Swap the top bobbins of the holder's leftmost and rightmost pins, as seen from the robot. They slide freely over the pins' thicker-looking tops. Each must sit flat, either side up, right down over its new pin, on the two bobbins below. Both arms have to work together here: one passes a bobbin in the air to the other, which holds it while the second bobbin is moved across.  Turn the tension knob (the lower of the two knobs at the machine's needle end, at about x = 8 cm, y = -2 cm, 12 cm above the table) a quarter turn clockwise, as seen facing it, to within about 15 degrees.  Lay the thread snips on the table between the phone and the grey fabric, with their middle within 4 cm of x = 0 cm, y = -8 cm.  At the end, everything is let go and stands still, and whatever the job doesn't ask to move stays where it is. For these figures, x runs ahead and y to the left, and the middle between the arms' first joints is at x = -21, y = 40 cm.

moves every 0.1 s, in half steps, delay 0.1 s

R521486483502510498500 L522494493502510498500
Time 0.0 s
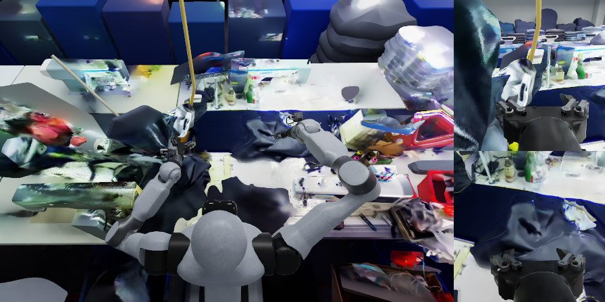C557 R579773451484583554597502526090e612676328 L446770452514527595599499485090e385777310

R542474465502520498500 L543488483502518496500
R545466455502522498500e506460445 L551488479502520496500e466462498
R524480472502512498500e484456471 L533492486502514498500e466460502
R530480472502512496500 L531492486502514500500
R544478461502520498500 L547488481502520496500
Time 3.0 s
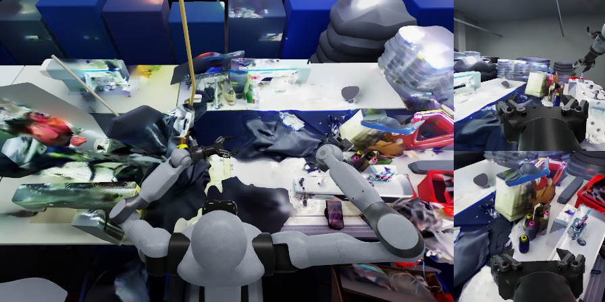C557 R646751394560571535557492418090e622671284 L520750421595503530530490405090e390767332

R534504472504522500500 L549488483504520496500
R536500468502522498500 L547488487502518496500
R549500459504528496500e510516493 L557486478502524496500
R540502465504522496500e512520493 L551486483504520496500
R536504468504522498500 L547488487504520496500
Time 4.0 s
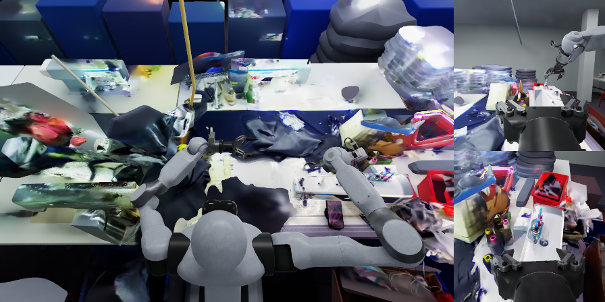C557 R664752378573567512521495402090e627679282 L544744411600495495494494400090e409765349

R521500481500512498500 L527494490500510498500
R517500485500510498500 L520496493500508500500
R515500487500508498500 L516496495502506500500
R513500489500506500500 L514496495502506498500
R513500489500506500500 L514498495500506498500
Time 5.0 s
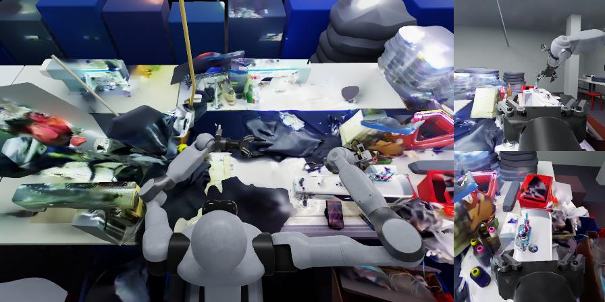C557 R670752372575566504509496400090e627679282 L551742408598493484483495402090e417764355

hold
hold
hold
R517506511500500500484
R531514522500500500484
R540520525500502500473
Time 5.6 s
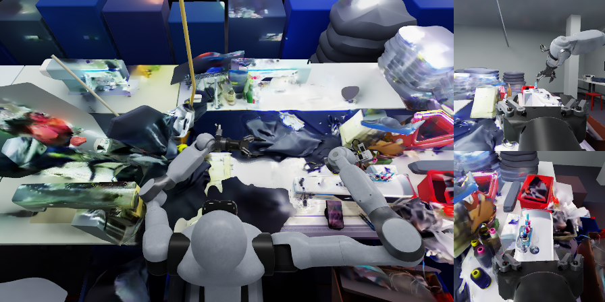C557 R672753374575565504509496400082e627680283 L552742408598493483483495402090e417764355

R540520525500502500481
R544522525498500500473
R544524525498500500481
R529516514500502500488
R524516506500502500487e512526503
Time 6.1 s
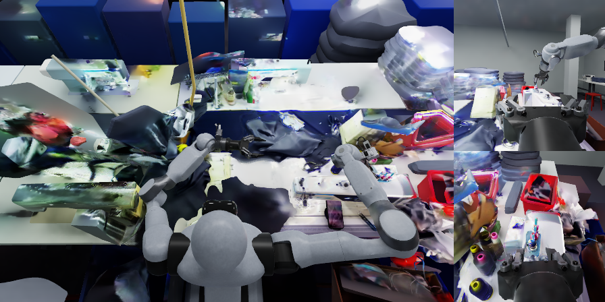C557 R682758380575566504509495400045e629683289 L552742408598493483483495402090e417764355

R524518504500500500489e514530499
R522522501500500502492
R518514503
R516512501
R514514499
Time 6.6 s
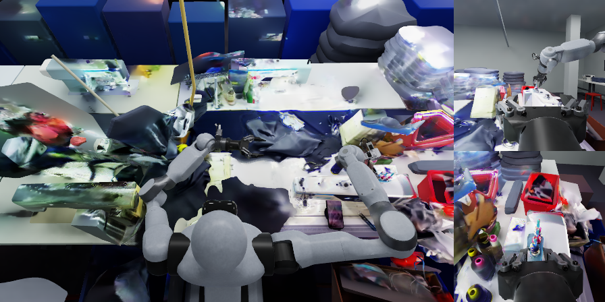C557 R687762381575566504509496400033e631688290 L552742408598493483483495402090e417764355

R512512499
R512510501
R512510501e506518502
R510508499e506518500
R504506500
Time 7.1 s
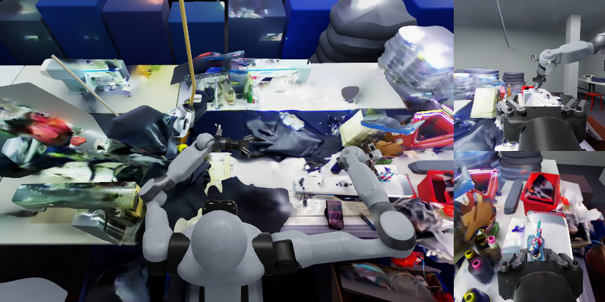C557 R690764381575566504509496400033e632690291 L552742408598493483483495402090e417764355

hold
hold
hold
hold
R498498498500500500494
R496496498500502500494
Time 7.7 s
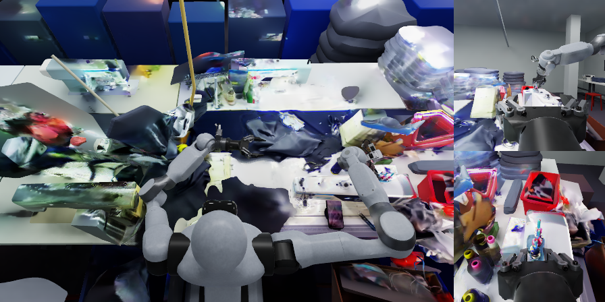C557 R691765381575566504509496400032e632691291 L552742408598493483483495402090e417764355

R496496498500502500478
R498498500500500500481
R498500500500500500487
R498500500500500500492
R498500500500500500492
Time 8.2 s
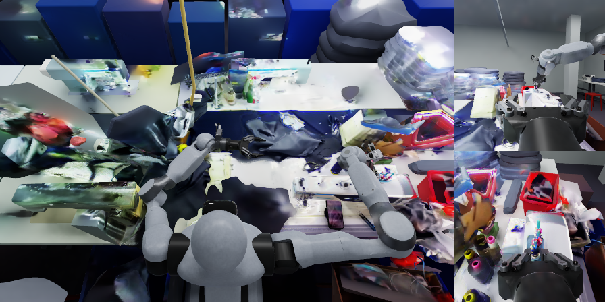C557 R690764381575566503508496400019e632691291 L552742408598493483483495402090e417764355

R500500498500500500492
hold
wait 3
R498490500
R498478500
R498462502
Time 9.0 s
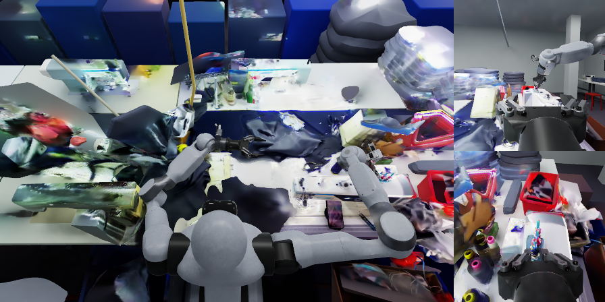C557 R690763381575566503508496400019e632690290 L552742408598493483483495402090e417764355

R496452502
R496442504
R496436504
R496444502
R498456502
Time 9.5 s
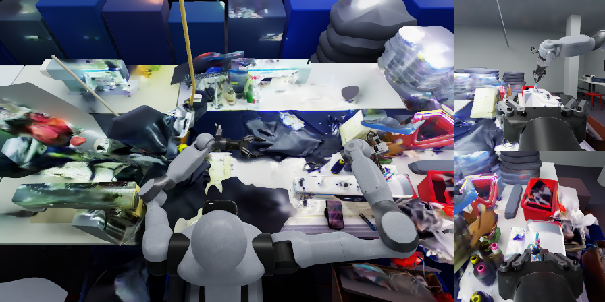C557 R689751382575566503508495400019e630686289 L552742408598493483483495402090e417764355

R500476502
R500490502
hold
hold
R498500502500498500490e500500498
R491504509502494502490e501500490
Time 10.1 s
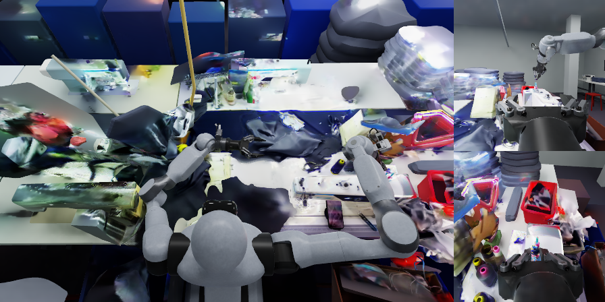C557 R689747382575566504508496400019e630684288 L552742408598493483483495402090e417764355

R481510517506488506490e503504480
R467518524511482509490e504508468
R452524531515476511490e505512460
R434528538517472513490e507518455
R415530544517468517490e507524453
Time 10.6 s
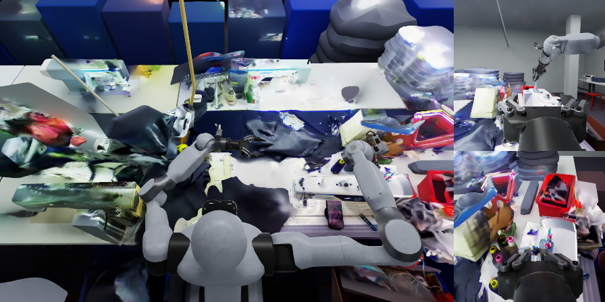C557 R681750388569569521523506403019e630686282 L552742408598493483483495402090e417764355

R393530551519462519490e507530453
R371528556523458521490e507534453
R345524558526456524490e507540455
R325514555526456526490e508544461
R309502550528454526490e508548467
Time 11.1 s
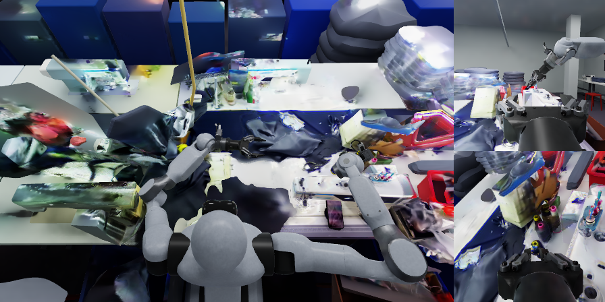C557 R650756403542572556551532420018e632695271 L552742408598493483483495402090e417764355

R296490541528452526490e506548474
R289478528528452524490e507546480
R293466515526454524490e505544488
R300460501524456523490e506542494
R319456492523460521490e506536496
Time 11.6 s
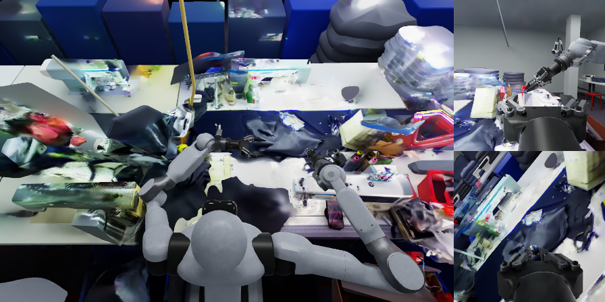C557 R599751411498559581567561457018e634706266 L552742408598493483483495402090e417764355

R341458482519464519490e504530500
R370464478515470515490e504524502
R405472480511478509490e502518504
R443484486506486506490e502510502
R476492494502494502490e500504500
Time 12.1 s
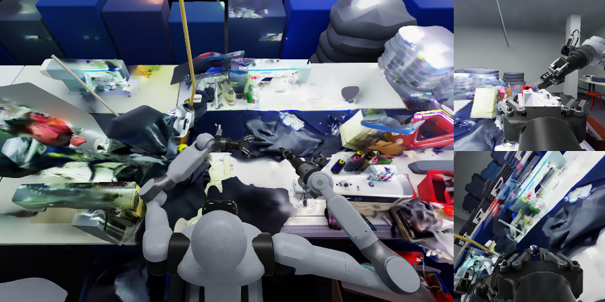C557 R566742407470545584565574484018e635712266 L552742408598493483483495402090e417764355

R494500498
hold
hold
hold
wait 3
L514496497502500502484
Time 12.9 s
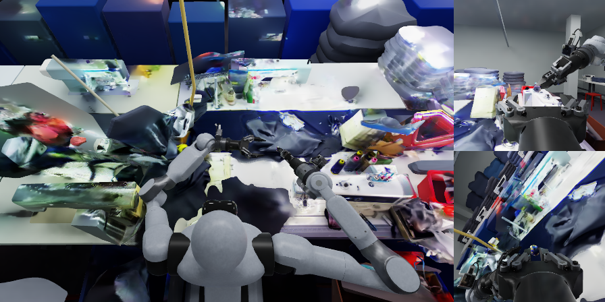C557 R564741407468545583565574485018e635712266 L552742408598493483483495402090e418764355

L528494496502500502484
L536492494500500500473
L536496496500500500481
L534498496500500500473
L530498496500500500482
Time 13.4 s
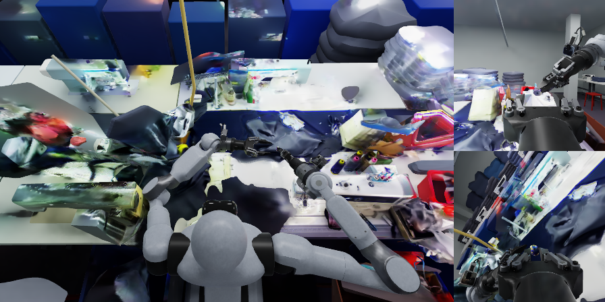C557 R564741407468545583565574485018e635712266 L559740407598493483483496402055e422763356

L524500498500498502489
L514500501e501488508
L512498497500500500489e501486508
L512500497500500500489
L514502499500500500492
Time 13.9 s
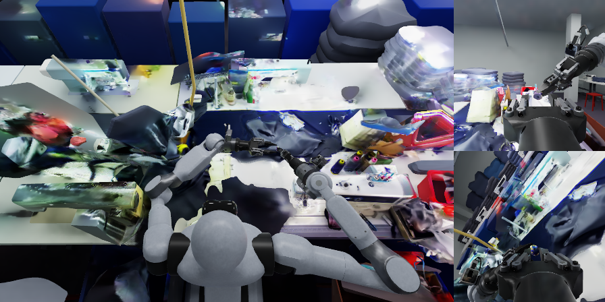C557 R564741407468545583565574485018e635712266 L563740406598493483483496402039e424762358

L516498499
L516498499
L510500501
L504502502500500502475e494488504
L500502502500498502475e492488505
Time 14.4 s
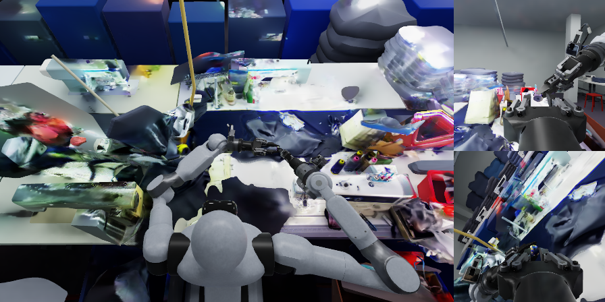C557 R564741407468545583565574485018e635712266 L567740406598493483482495402030e426762359

L498500504502498500483
L498502500502500500491
L498502500500500500491
L498500502500500500491
hold
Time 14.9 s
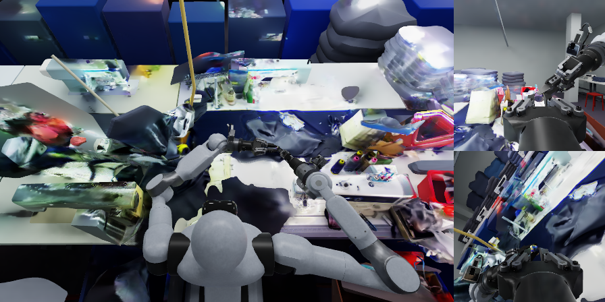C557 R564741407468545583565574485018e635712266 L567740406598493483483496402019e425760359

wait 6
R502500500500500500522
R502500500500500500522
R502500500500500500518
R496500498500500500505 L502498496
R496500498 L502498496
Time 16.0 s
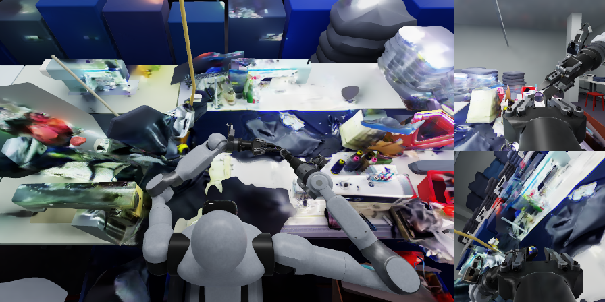C557 R565741407469545584565574485039e635712266 L566740406598493483483496402019e425760359

R496500498 L502498496
hold
R520466493
R541434487
R540444497
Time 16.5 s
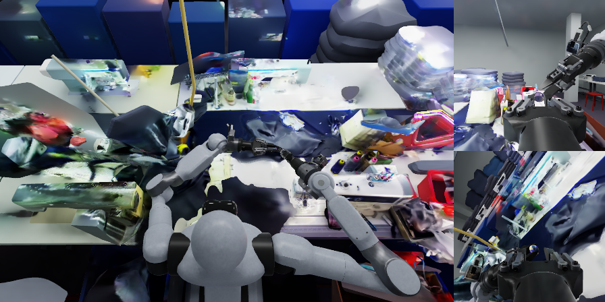C557 R568736405467546583565574485039e634712264 L566740406598493483483496402019e425760359

R518478503
hold
hold
R510502503e500498498
R539514510496510496500e498492498
R581530517489520491500e498482500
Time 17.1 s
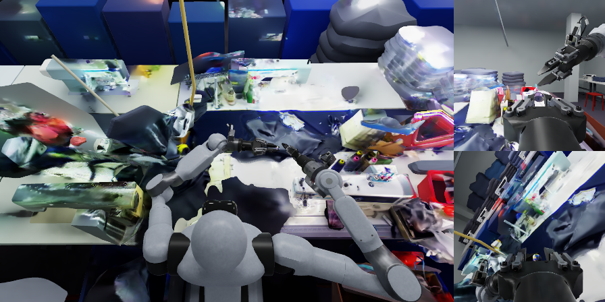C557 R571734406469545584565574484039e634711262 L567740406598493483483496402019e425760359

R617540518485528485500e498474502
R653546518481536479500e496468506
R677550511476542475500e497464512
R696548499474548474500e497458518
R705542483472550474500e495456522
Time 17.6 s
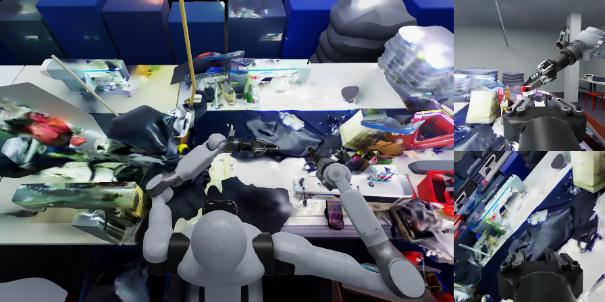C557 R612746409509563577566554448039e633703265 L567740406598493483483496402019e425760359

R704534467470550472500e496456528
R700522455470552472500e496456536
R683510444470552474500e497458542
R664500437472550474500e495462546
R642492437474546476500e495468548
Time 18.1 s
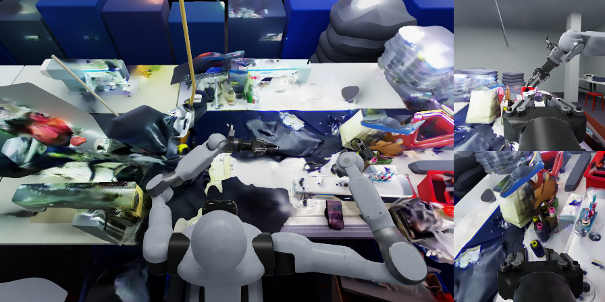C557 R657752397551572547546524414039e632694272 L567740406598493483483496402019e425760359

R616490438475542480500e497474548
R595486444479538481500e497480546
R573486451483532485500e497486542
R552488461487526489500e498490534
R536490472489520491500e498494528
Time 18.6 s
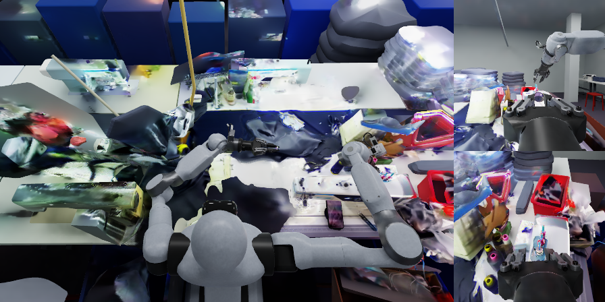C557 R682749382573568512516500401039e631688282 L567740406598493483483496402019e425760359

R519494483494512494500e499498518
R508498493e500498506
hold
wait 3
R522520503
R544540503
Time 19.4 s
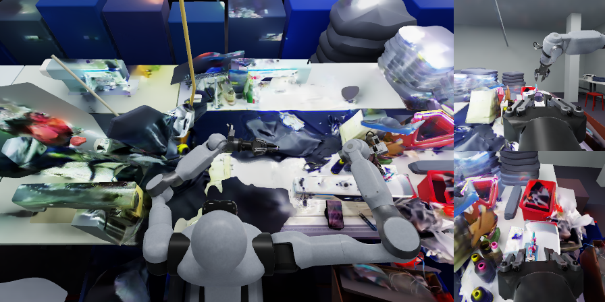C557 R686748379576565504509496400039e631688286 L567740406598493483483496402019e425760359

R544542497
R540538497498500502494
R540536501500500500494e503508508
R538536498e503508510
R524522496
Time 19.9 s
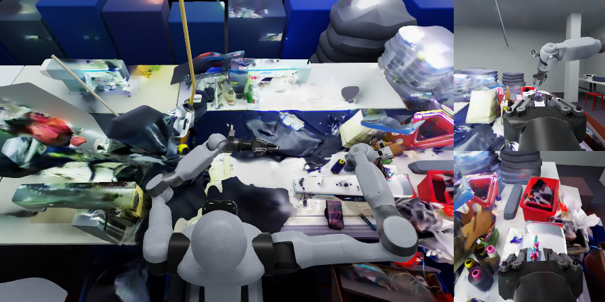C557 R696758380575566504509496400035e632692287 L567740406598493483483496402019e425760359

R520518499
R518518501
R518518499
R512512499
R510510499
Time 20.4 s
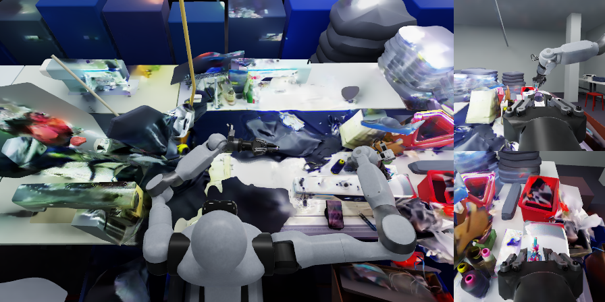C557 R702762380576565504508496400034e633693289 L567740406598493483483496402019e425760359

R510510501
R512512501
R512512499
R510510499e506518500
R504506500500500502476e504514500
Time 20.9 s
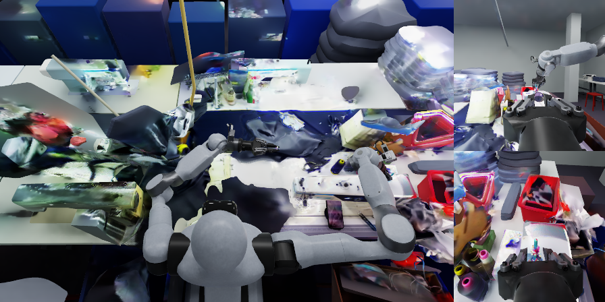C557 R704764380576565504509496400034e633695289 L567740406598493483483496402019e425760359

R500504500500500502476
R500498500500500500483
R500498500500500500492
R500500500500500500492
R500500500500500500492
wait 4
R498488500
R498478500
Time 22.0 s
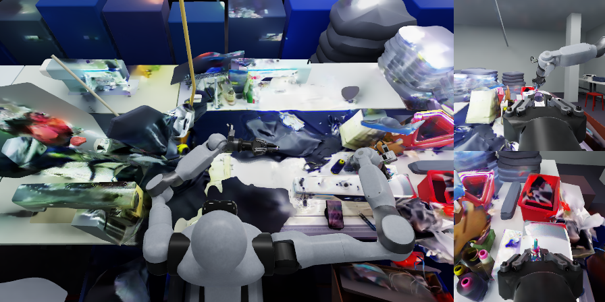C557 R704765380575566504509496400019e634696289 L567740406598493483483496402019e425760359

R498462502
R498456502
R498446502
R496444502
R498450504
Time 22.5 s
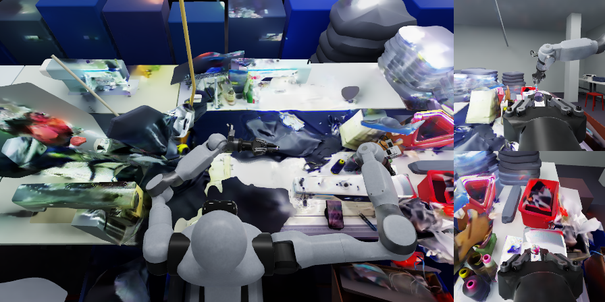C557 R704755380575566504509496400019e633692289 L567740406598493483483496402019e425760359

R498458504
R488476501
R476488504
R462502504
R458504505
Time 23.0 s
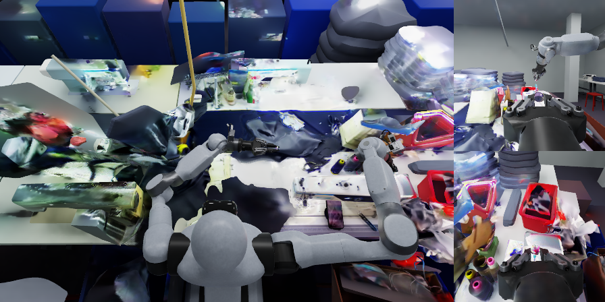C557 R701748381575566504508496400019e631689288 L567740406598493483483496402019e425760359

R460506507
R468504506
R478504503
R484508501
R486510501
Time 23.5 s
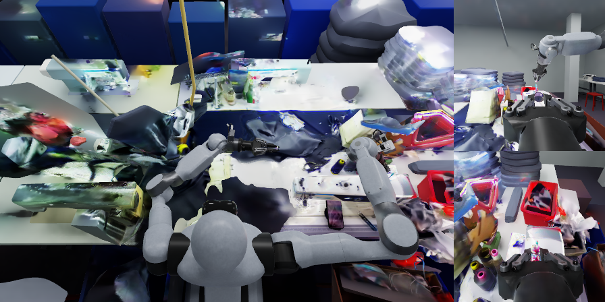C557 R693748382575566504509496400019e631688288 L567740406598493483483496402019e425760359

R486512501
R486512501
R486512501
R488510501
R494508500
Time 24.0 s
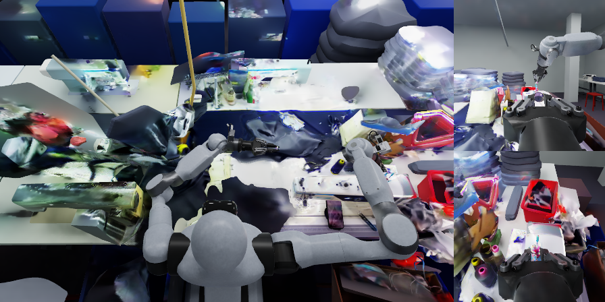C557 R690750382575566504509496400019e631688289 L567740406598493483483496402019e425760359

R498504500e496492504
Re496492504
hold
hold
hold
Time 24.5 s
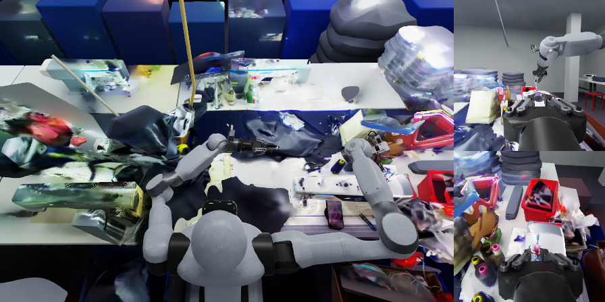C557 R690751382575566504509496400019e631688289 L567740406598493483483496402019e425760359

hold
hold
R498502500
R498502498
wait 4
R502504500
R502508500
R500512500
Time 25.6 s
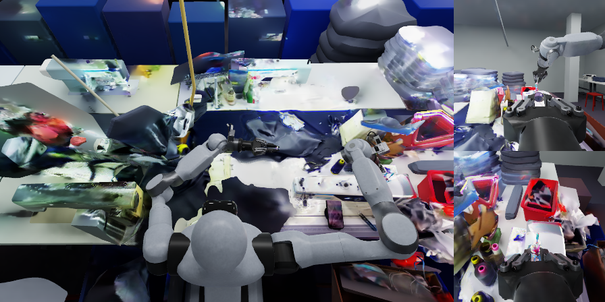C557 R690752382575566504509496400019e631688289 L567740406598493483483496402019e425760359

R500512500
R500516498
R502516498
R500514500
R500512500
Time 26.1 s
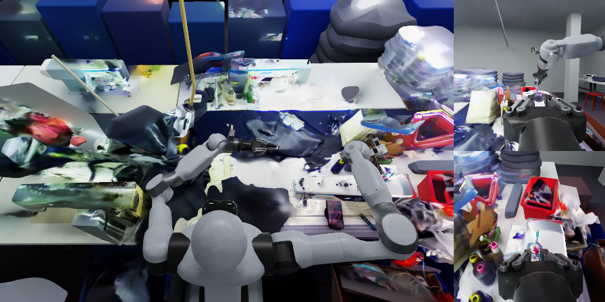C557 R690755381575566504508496400019e631689289 L567740406598493483483496402019e425760359

R500516500
R500514500
R502514500
R502514500
R500514498
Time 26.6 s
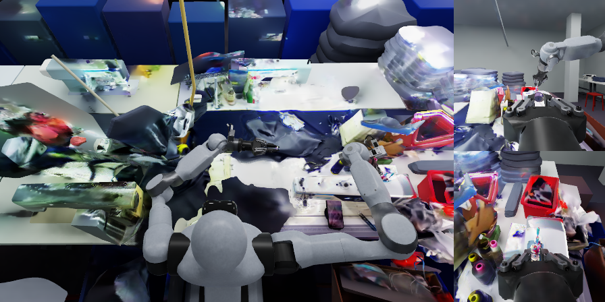C557 R690758381575566504509496400019e632690289 L567740406598493483483496402019e425760359

R500514500
R500516500
R502514500
R502514500
R502514500
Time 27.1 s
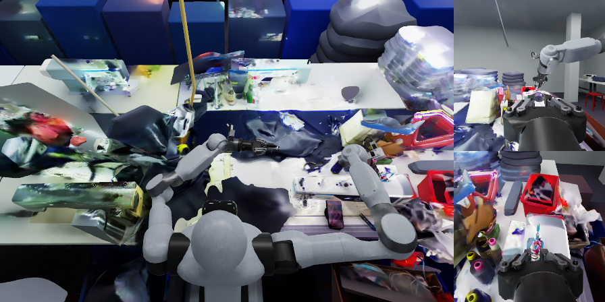C557 R690761381575566504509496400019e632691289 L567740406598493483483496402019e425760359

R500514498
R500514498
R500516500
R502514500
R500506500
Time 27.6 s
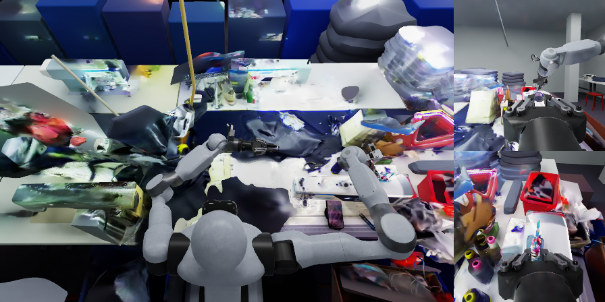C557 R690765381575566504509496400019e633692290 L567740406598493483483496402019e425760359

hold
hold
hold
R500500500498500500514
R500500500498500500514
R502500500500500500511
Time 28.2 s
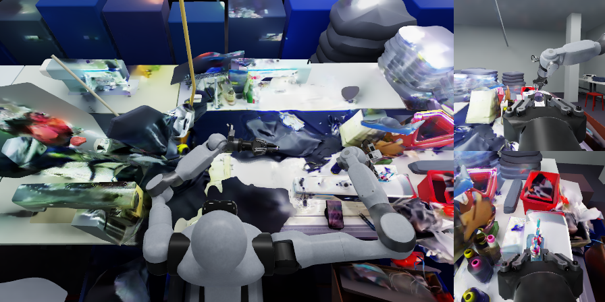C557 R690765381575566504509495400028e633692290 L567740406598493483483496402019e425760359

hold
hold
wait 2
R480470499
R460440499
R460416507500500498511
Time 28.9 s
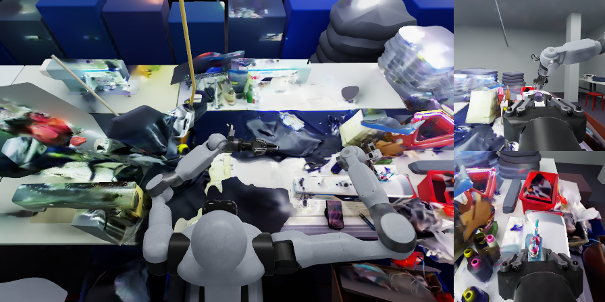C557 R688761380575566503508495400031e632691289 L567740406598493483483496402019e425760359

R472414506500500500511
R486446505502498500507
R498480502
Re496492502
Re496490504
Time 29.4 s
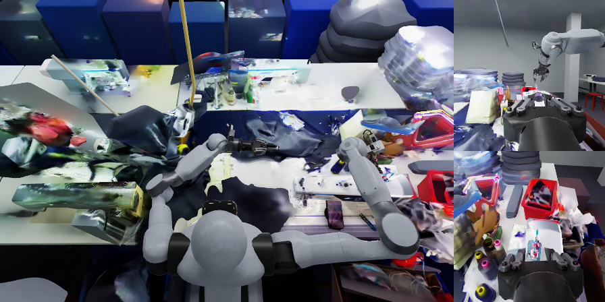C557 R683749381575566504509496400041e630686288 L567740406598493483483496402019e425760359

hold
hold
hold
R498500502e498496500
R491500509502496502500e500498494
R481504517506488506500e501500482
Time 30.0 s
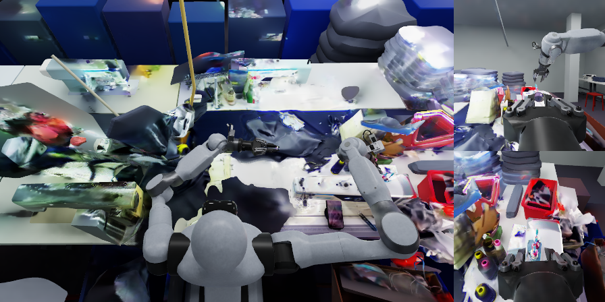C557 R683748382575566504509496401041e630685288 L567740406598493483483496402019e425760359

R471508524511482509500e502504468
R458510529513476511500e503510460
R442512536517472513500e505514454
R423514543519468517500e505520452
R403514548521464521500e505526450
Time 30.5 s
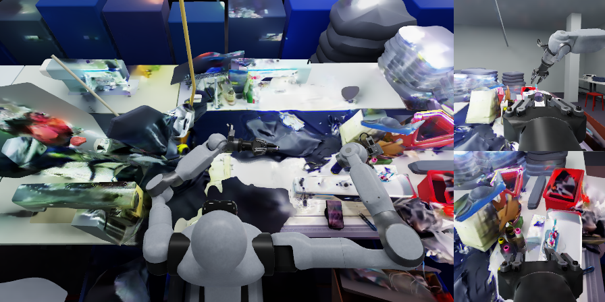C557 R672750390565571527529510405041e630687279 L567740406598493483483496402019e425760359

R383508552524460523500e505532450
R363502553526456522500e505536452
R345496550528454524500e505542456
R329488545528454526500e506546462
R318478536528454526500e506548470
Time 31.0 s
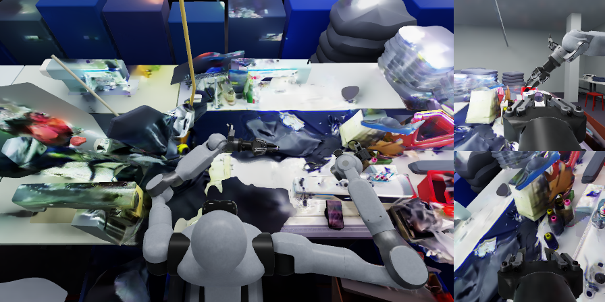C557 R638751404533570563557539427041e632696268 L567740406598493483483496402019e425760359

R313468526526454524500e506546476
R315460514526454524500e505544482
R322454504526458522500e505542486
R339454490521462521500e503538492
R355456483517464519500e504534496
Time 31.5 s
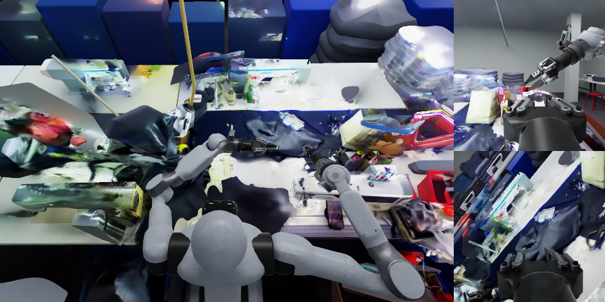C557 R593741409489555583567565465041e633707262 L567740406598493483483496402019e425760359

R387460481515472515500e504526498
R417470483511480509500e502520500
R451484487506488506500e502510500
R480494495502496504500e500504500
R496500498
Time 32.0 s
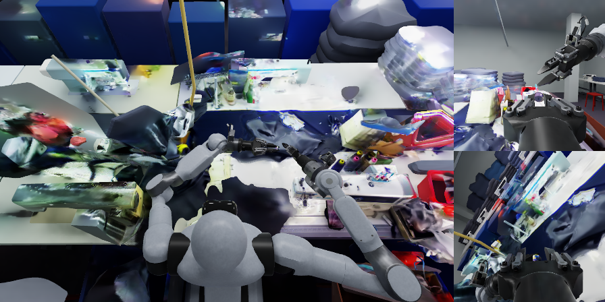C557 R570733405468545584565574485041e634712262 L567740406598493483483496402019e425760359

hold
hold
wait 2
R490514503500498500494
R482526505500498500494
R480532503498500500495
